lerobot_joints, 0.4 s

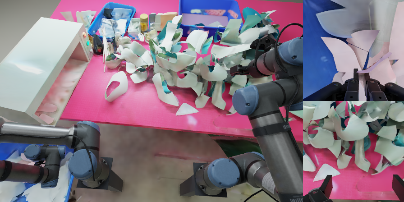R joints -73 -54 -112 -76 82 15, 376 -373 415, 47 -1 -88, -3 -100 0, 87. L joints 10 -151 -140 40 83 197, 87 741 -209, 5 34 -94, -99 15 0, 9. Camera -140 3 1012, 51 2 -86, 6 -100 1
{"right_j1.pos": -73.0, "right_j2.pos": -54.2, "right_j3.pos": -112.1, "right_j4.pos": -76.5, "right_j5.pos": 81.7, "right_j6.pos": 15.5, "right_grip.pos": 100, "left_j1.pos": 10.4, "left_j2.pos": -150.9, "left_j3.pos": -140.1, "left_j4.pos": 39.8, "left_j5.pos": 83.4, "left_j6.pos": 196.8, "left_grip.pos": 10}

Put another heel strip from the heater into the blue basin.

{"right_j1.pos": -73.0, "right_j2.pos": -54.2, "right_j3.pos": -112.1, "right_j4.pos": -76.5, "right_j5.pos": 81.7, "right_j6.pos": 15.5, "right_grip.pos": 100, "left_j1.pos": 11.0, "left_j2.pos": -159.4, "left_j3.pos": -138.8, "left_j4.pos": 47.0, "left_j5.pos": 83.1, "left_j6.pos": 197.3, "left_grip.pos": 0}
